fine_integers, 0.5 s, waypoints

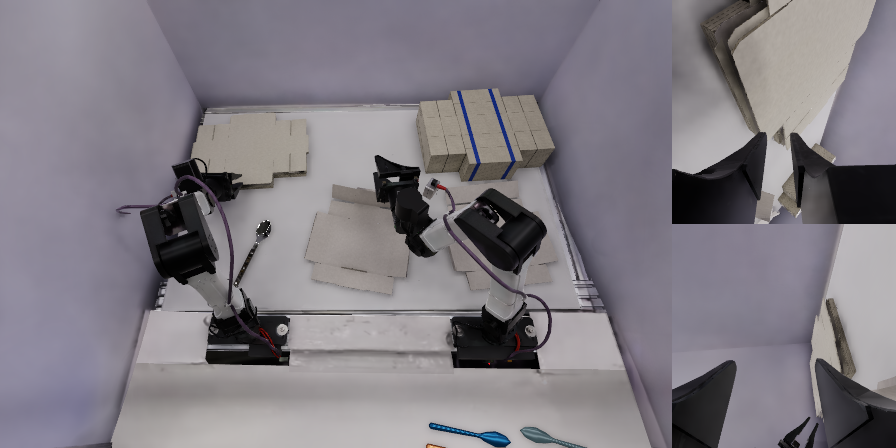R 400 -33 155, 99 12 -5, -5 0 -100, 66. L 417 378 78, 76 -8 -64, 65 1 76, 22. Camera -195 47 964, 46 4 -88, 1 -100 -4
39959,-3276,15483,-12952,11628,-10943,6576,41652,37764,7762,17021,16604,7083,2186

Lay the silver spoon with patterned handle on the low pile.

39969,-3268,15508,-13015,11590,-10923,6640,33678,35663,7762,23096,11262,7514,4538
